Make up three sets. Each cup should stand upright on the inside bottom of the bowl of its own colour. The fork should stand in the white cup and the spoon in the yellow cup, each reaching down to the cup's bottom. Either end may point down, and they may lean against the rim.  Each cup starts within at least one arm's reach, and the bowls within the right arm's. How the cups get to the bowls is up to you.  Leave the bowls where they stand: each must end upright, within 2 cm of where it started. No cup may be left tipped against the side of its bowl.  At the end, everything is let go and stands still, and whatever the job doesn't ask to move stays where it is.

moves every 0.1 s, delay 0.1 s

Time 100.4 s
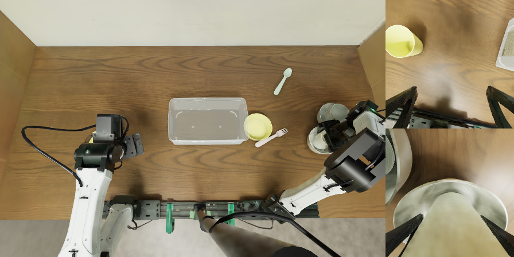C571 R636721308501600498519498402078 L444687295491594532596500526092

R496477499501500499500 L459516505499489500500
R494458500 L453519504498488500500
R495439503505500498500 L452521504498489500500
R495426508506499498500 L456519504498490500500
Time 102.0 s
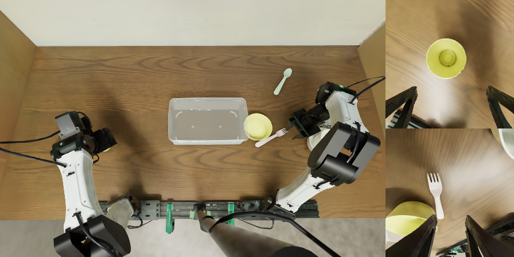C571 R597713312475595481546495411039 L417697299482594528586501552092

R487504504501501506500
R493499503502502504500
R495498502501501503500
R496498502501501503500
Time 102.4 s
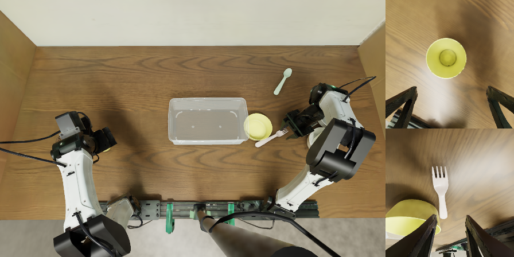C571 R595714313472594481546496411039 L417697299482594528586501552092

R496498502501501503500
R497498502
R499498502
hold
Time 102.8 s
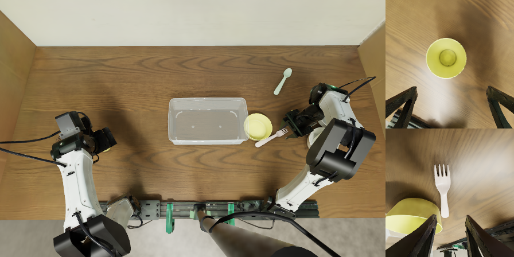C571 R594714313470594482546498411039 L417697299482594528586501552092

hold
hold
hold
R497504502 L498509499
R493509504 L495517498
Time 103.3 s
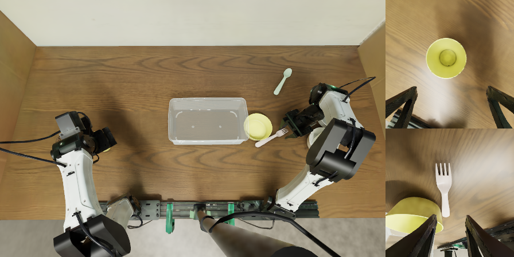C571 R593714313469594483546498411039 L417697299482594528585501552092

R491516504 L493525499
R488522501 L492527502
R489526496498502500500 L492526509500502499500
R492527494497502500500 L491524514
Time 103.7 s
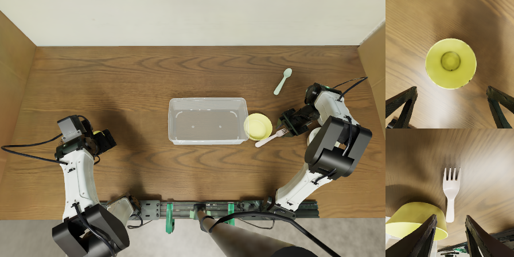C571 R591720316470594484546500411039 L413707301482594528585501553092

R494524493497502501500 L492521515
R495522494 L493519513
R495517494 L495513509
R496513495 L496509507
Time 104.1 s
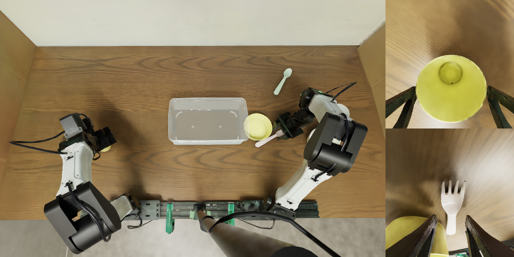C571 R590726315470594484545499411039 L410714305483594528585500552092

R496508495 L498504504
R497505495 L499501503
R497504495 L499498502
R497504496 L499498502
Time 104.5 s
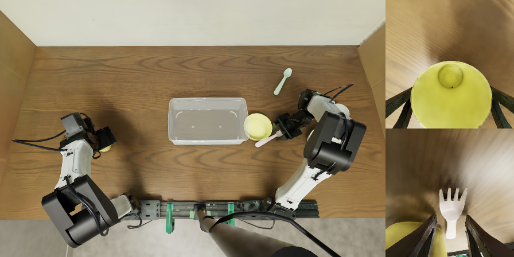C571 R590727315470594484545499410039 L410715306483595528585500552092

R497503496 L499498502
R497504496 L499498502
R497503496 L499498502
R497502496 L499498502
R497502496 L499498502
R498502496 L499498502
R498502496 L499498502
R498503496 L499498502
R498502497 L499499502
R498502496 L499499502
R498503496 L499499502
R497503496
R498503496 L499499501
R498502496 L499499501
R497502496 L499498501
R497503497 L499498501
R498502496
R498502496
R498502496
R498502496
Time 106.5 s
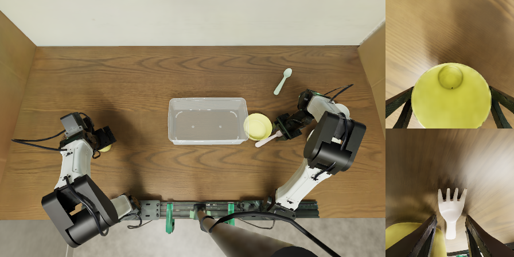C571 R590728315469594483544499410039 L410715306483594528586500552092

R498503496
R498501497499500500468 L500500500499501500468
R498500496499500500468 L501500500499501500468
R499499496499500499487 L501501499499501500485
R500499497499500499491 L501501498499500500486
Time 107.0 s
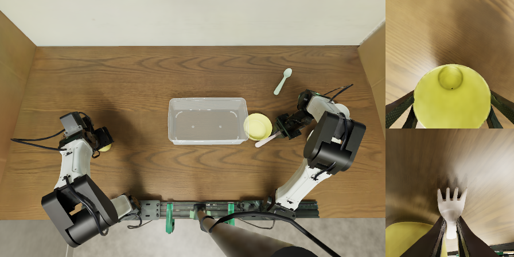C571 R589728315469594484544499410016 L410714307483594529586500551075

R500499497499500499491 L503493498499502500486
R500499498500499499491 L504486498499504500486
R504491493501500496490 L515478497501510501490
R508482489502500493490 L527473497503516502490
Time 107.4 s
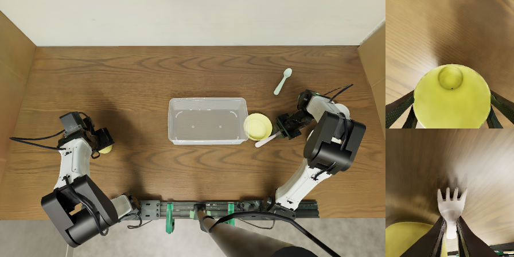C571 R589728314468593484544499410016 L411713304486596525587500549075

R518468485506502485490 L544473493505523502490
R529456487510503477490 L557479490504529501490
R540447488513505468490 L570489481502534500490
R549445486514507463490 L577498474500536500490
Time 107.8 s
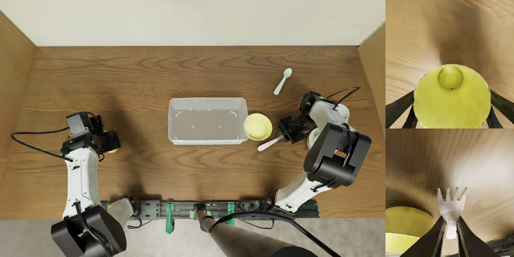C571 R591719310480597489543499410016 L424704302490594532596501527075

R556443485512510458490 L581501472499538500490
R561441485511512455490 L580502471499537499490
R564439488510514453490 L578505469499536499490
R565438488509516453490 L575507467498535499490
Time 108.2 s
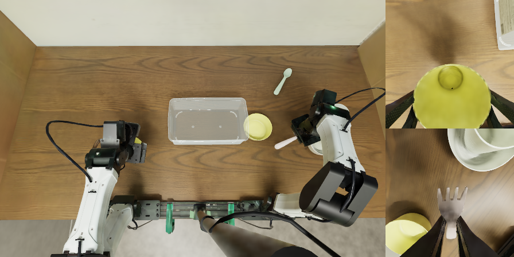C571 R605702307519598506536499407016 L452701294506594534598501481075

R565439491507517453490 L571508466498532499490
R564441492505518453490 L566509466498529500490
R561448494504518456490 L560509468498525501490
R557452494504517458490 L555509473499522502490
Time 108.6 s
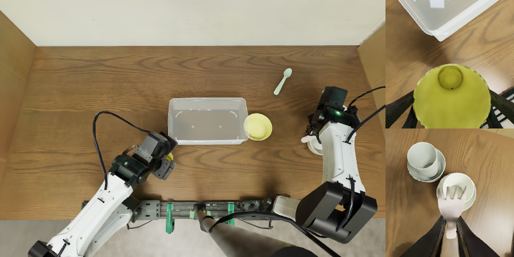C571 R626686310565576511519498402016 L481702282523594525577498436075

R548465491504514465490 L545505480501516502490
R539477488501512471490 L538499487503513500490
R526487484496509482490 L523496496503506499490
R515491484493506490490 L511497501
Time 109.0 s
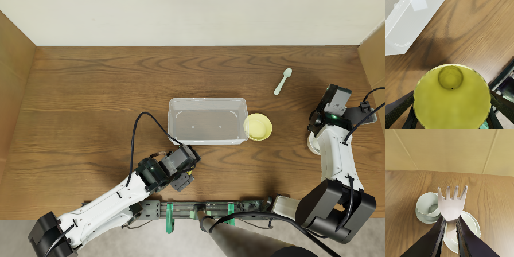C571 R637679312585552510509504401016 L494704275525595518563498422075

R509493487494504494490 L504498503503498499490
R507494490496504495490 L503497502503498499490
R507494491497504496490 L503498502
R506494491497503496490 L503498502
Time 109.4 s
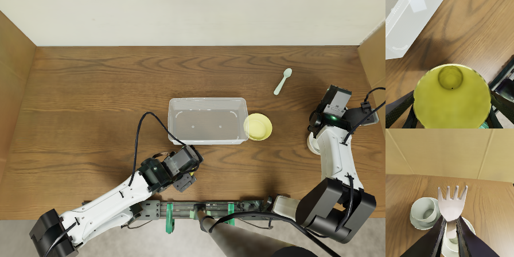C571 R638678310586550507507501400016 L494704275525595519563499422075

R505495493498503497490 L502498502
R503496496
R502497498
R501498499
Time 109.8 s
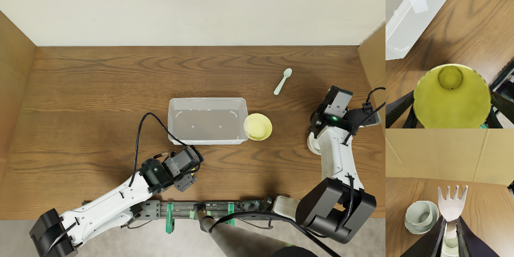C571 R640677309588548504505499400016 L494704276525595521564500423075

hold
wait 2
R499508501 L508503501
R499518501 L515507502
R498529500 L524517503
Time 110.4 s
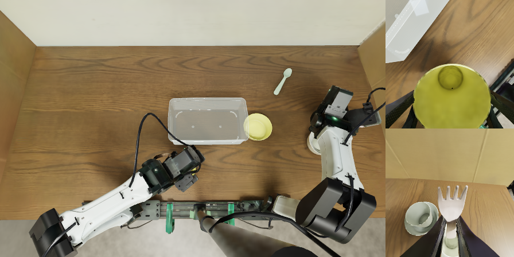C571 R640677309588547504505500400016 L496703276527594522564500423075

R497537499 L529524503498499503490
R497539499 L526528503498499503490
R497539499 L520530503498498502490
R496538499 L509521501499498502490
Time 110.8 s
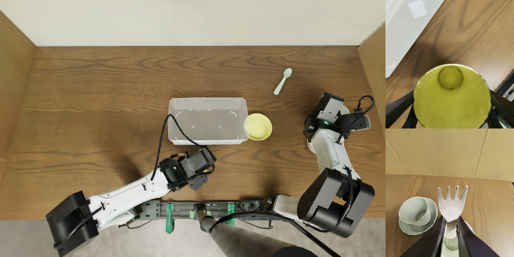C571 R640689309588547504505500400016 L508711278528593522563499422075

R495538499 L499515498498498504490
R495534499 L495510497498499504490
R496531499 L494509498498499504490
R496523499 L495509498498500503490
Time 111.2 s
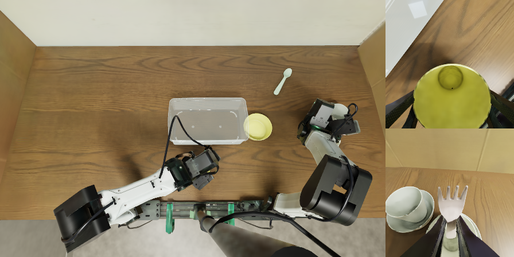C571 R640700308588547504504499400016 L509713278528593522564499423075

R496518499 L495508498498500503490
R496511500 L495507498499500503490
R497507500 L496505499
R497505500 L496504499
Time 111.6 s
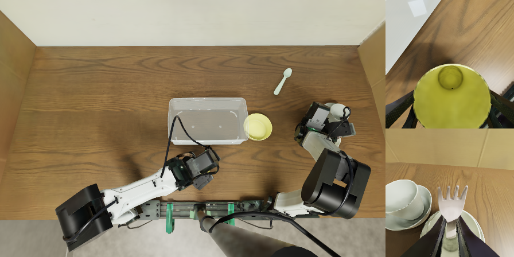C571 R640703308588547503504498400016 L509714278526594522564500423075

R497505501 L496504499
R497505501 L497503499
R497505501 L497503499
R497504500 L497503499
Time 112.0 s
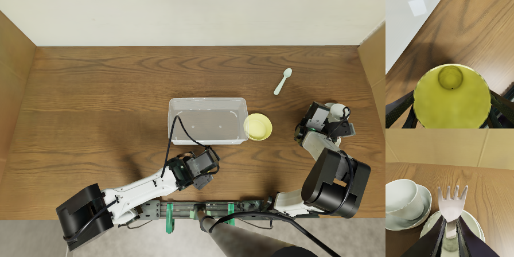C571 R640704308588547503504498400016 L509714278526594522564500423075

R497502501 L497502499
R498501501 L498502499
hold
hold
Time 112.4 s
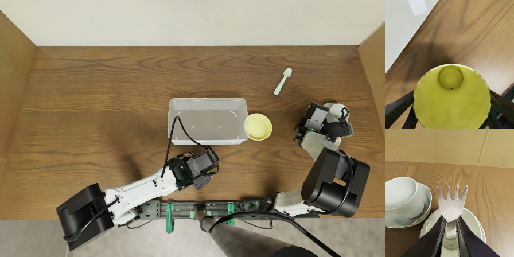C571 R639704308588548503504499400016 L508714278525594521564500423075

hold
hold
R500500500500500500533 L500500500500500500519
R500500500500500500533 L500500500500500500519
R500500500500500500520 L500500500500500500513
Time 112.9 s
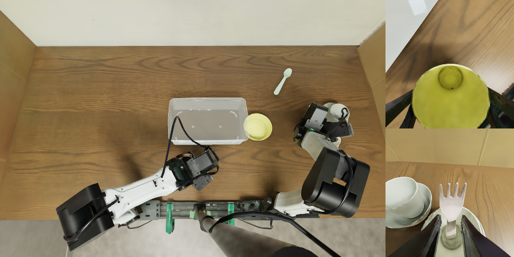C571 R639704308588548503504499400038 L508715278525594521564500423086

hold
hold
hold
R492491500499497501500 L500489499
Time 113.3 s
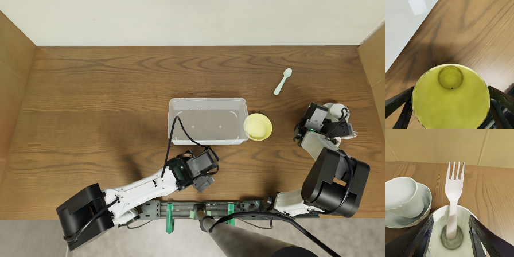C571 R639704308588548503504499400048 L508715278525594521564500423092

R484483499499495502500 L499479499
R470471497498488503500 L503460502501499498500
R461461496499483504500 L511441507504497493500
R452466494495475506540 L506435512505491491500
